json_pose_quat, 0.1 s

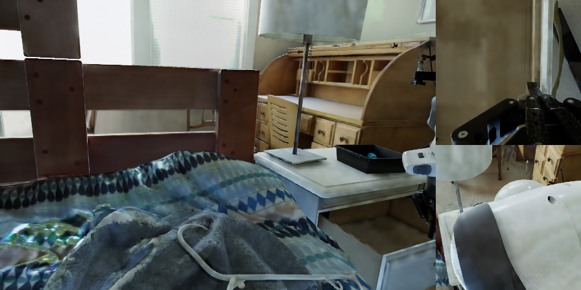R 301 -130 10, 3 -26 -97, -90 42 -13, 0. Camera 280 671 359, 63 -73 -25, -75 -66 4
{"arm": {"position": [0.301, -0.130, 0.010], "rotation": [0.058, 0.526, -0.841, 0.116], "gripper": 0.000}}

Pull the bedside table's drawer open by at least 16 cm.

{"arm": {"position": [0.315, -0.139, 0.051], "rotation": [0.062, 0.519, -0.844, 0.120], "gripper": 0.025}}
